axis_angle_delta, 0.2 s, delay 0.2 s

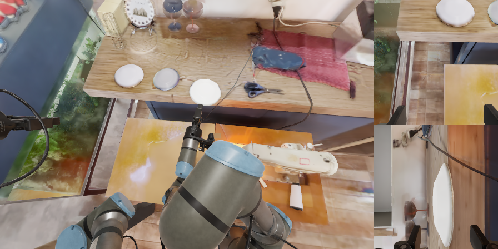R 575 -100 180, 98 -15 -16, -15 3 -99, 61. L 375 374 432, 48 0 -88, 3 -100 1, 88. Camera 235 -103 843, 36 8 -93, 10 -99 -5

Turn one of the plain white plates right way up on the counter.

right position: 0.7 -0.1 -0.6; rotation: -0.36 -0.93 -0.01 1.4; gripper: 6.0
